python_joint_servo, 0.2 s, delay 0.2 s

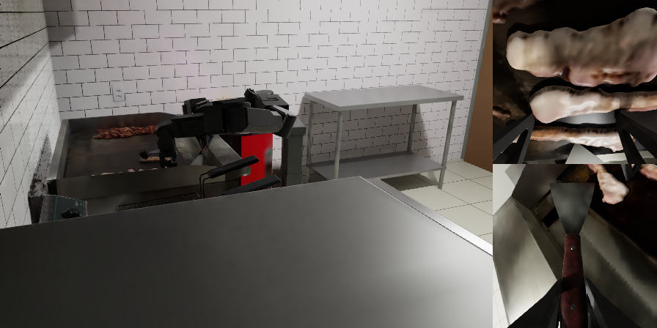R joints -83 5 76 -111 -108 -43 46, 435 190 429, 3 74 -68, 82 -40 -41, 24. L joints 113 -52 -121 87 112 31 -82, 581 357 378, -8 -1 -100, 4 -100 1, 87. Torso joints 100. Base. Camera 518 1983 995, -14 -93 -34, -99 15 0
right.servo_j([-1.457, 0.082, 1.325, -1.934, -1.879, -0.759, 0.802])
right.gripper.move(0.024)
left.servo_j([1.978, -0.905, -2.105, 1.515, 1.961, 0.541, -1.429])
left.gripper.move(0.087)
torso.move(0.100)
base.move(0.000, 0.000, 0.000)

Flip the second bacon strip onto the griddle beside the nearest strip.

right.servo_j([-1.458, 0.082, 1.337, -1.933, -1.881, -0.755, 0.808])
right.gripper.move(0.000)
left.servo_j([1.973, -0.905, -2.108, 1.514, 1.954, 0.541, -1.421])
left.gripper.move(0.088)
